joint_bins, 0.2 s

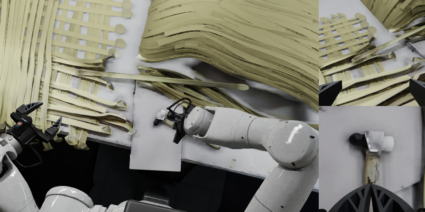R joints 18 -72 -56 -109 96 18 -2, 337 -18 84, 8 33 -94, 97 -22 1, 0. L joints 121 -79 -153 -121 2 28 -82, 265 420 207, 77 -28 -57, -38 -92 -6, 90. Camera 157 13 1246, 20 4 -98, 21 -98 0

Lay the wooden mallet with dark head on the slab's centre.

121 124 129 135 129 127 126 117 128 128 128 128 128 128 128 255
